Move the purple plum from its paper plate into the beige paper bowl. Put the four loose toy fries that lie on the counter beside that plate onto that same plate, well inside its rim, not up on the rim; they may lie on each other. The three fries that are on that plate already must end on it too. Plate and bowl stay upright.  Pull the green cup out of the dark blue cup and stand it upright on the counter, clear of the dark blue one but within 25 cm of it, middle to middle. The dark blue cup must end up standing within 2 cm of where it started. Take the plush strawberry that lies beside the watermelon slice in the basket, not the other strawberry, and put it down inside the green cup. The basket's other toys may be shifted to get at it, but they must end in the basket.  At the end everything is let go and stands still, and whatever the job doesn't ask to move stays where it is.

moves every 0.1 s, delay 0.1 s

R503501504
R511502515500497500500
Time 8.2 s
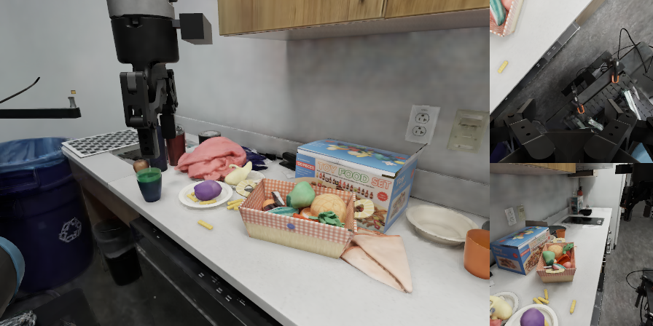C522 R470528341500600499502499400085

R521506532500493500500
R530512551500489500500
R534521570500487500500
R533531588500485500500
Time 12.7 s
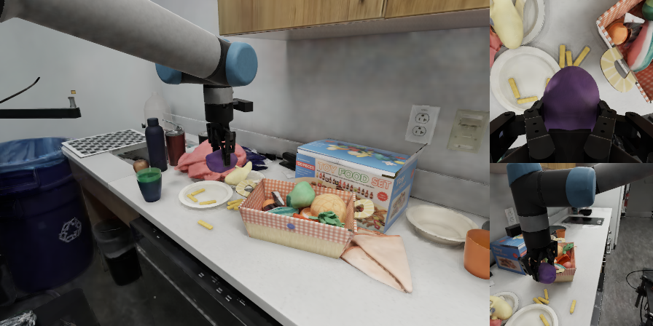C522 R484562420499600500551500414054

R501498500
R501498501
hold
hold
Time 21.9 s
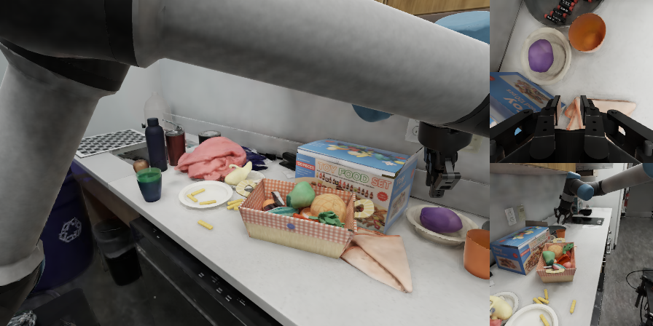C522 R594559368527593525473532409026

R493496494
R494496494
R495497495501500500500
R495498495
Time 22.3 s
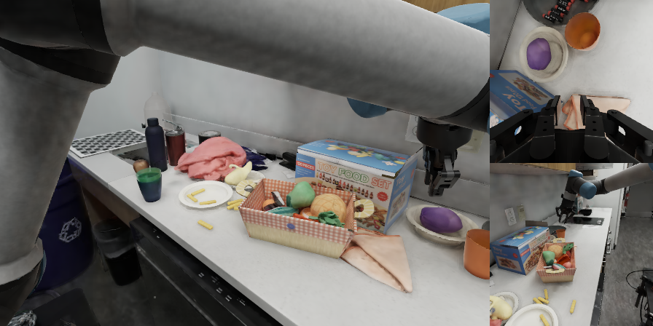C522 R592558366527593525473532409026

R495498496
R496498496
R496498497
R496499497
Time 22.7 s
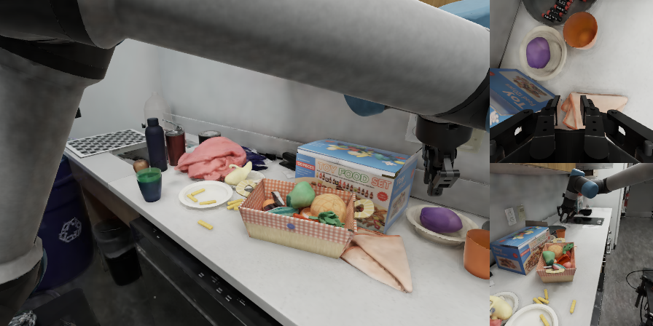C522 R590557365527593526473533409026

R496499497
R497499497
R498499497
R498499498
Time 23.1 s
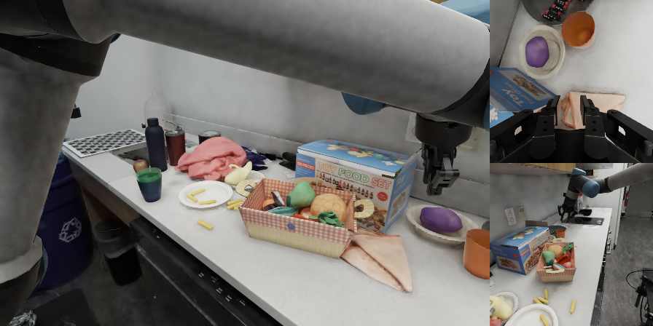C522 R589556363527593526473533409026

R498500498
R497500498
R497500498
R497499498
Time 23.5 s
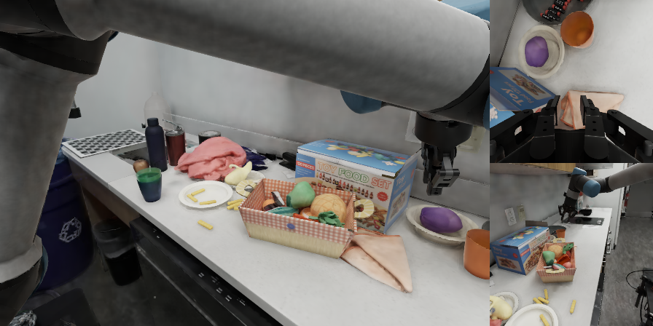C522 R588555363527593526473533409026

R498499498
R498500498
R498500498
R498500498
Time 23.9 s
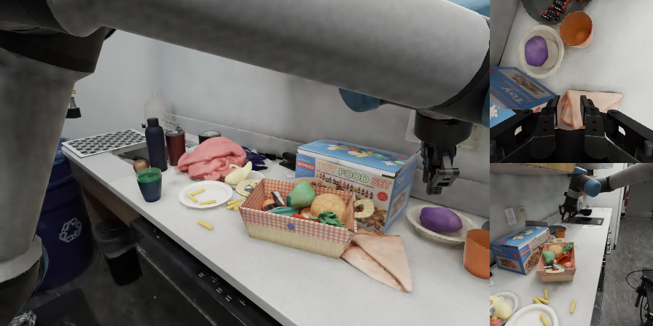C522 R587555362527593526473533409026

R498499498
R498500499
hold
hold
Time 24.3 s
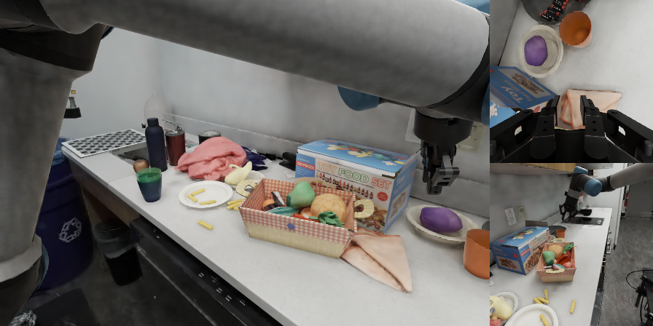C522 R587554362527593526473533409026

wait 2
R494502509500499501500
R477506535499497504500
R451510570498496507500
R422514600495494510500
R395517617493493511500
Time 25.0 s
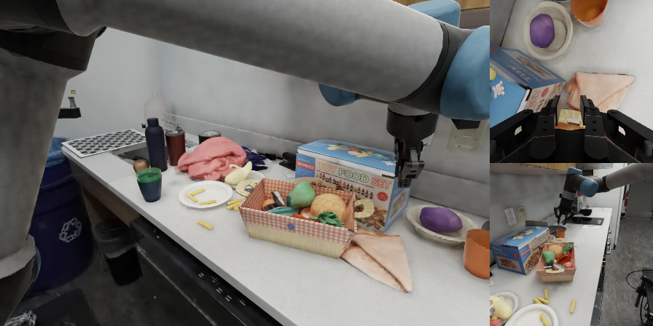C522 R572558382519595524475529408026

R425512579495494508500
R412512577494494507500
R394512577491493507500
R405511568492494506500
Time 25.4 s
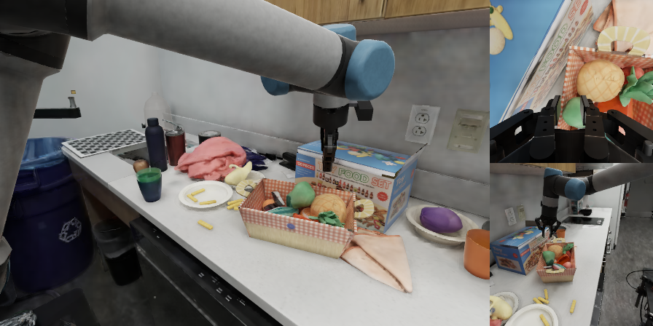C522 R537563413507598517480518404026

R403509556491495505500
R398509549491494503500
R408508544492495503500
R423506530493495501500
